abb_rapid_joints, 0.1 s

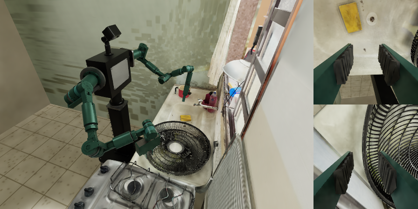R joints -55 39 61 -97 67 102 -104, 422 -394 108, -5 11 -99, 57 82 6, 35. L joints 24 91 -79 -57 -24 122 -40, 508 269 155, -9 -15 -98, 12 -98 14, 36. Camera 702 -1007 962, -28 78 -56, 94 34 0
T_ROB_R: MoveAbsJ [-55.0,38.8,61.0,-96.6,67.1,102.1,-104.4], vmax, fine, tool0;
T_ROB_R: g_MoveTo 35.5;
T_ROB_L: MoveAbsJ [24.5,91.1,-79.2,-56.8,-24.0,121.5,-39.5], vmax, fine, tool0;
T_ROB_L: g_MoveTo 35.9;

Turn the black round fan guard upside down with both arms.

T_ROB_R: g_MoveTo 35.6;
T_ROB_L: MoveAbsJ [25.2,97.0,-77.4,-56.4,-21.5,116.0,-44.5], vmax, fine, tool0;
T_ROB_L: g_MoveTo 36.3;
